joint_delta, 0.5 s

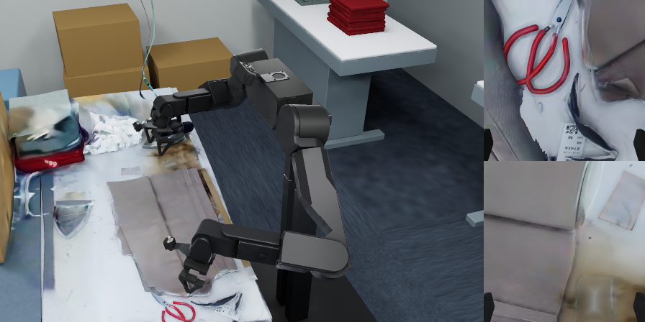R joints 6 50 0 -114 -49 -7 84, 433 -375 141, 27 4 -96, 20 -98 1, 99. L joints 12 -51 -20 108 54 -8 -84, 470 309 137, 20 -14 -97, -57 -82 0, 99. Torso joints 40. Base. Camera 692 1309 1219, -28 -78 -56, -94 34 0

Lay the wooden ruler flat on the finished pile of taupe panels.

R516549583455491535460441 B500500500
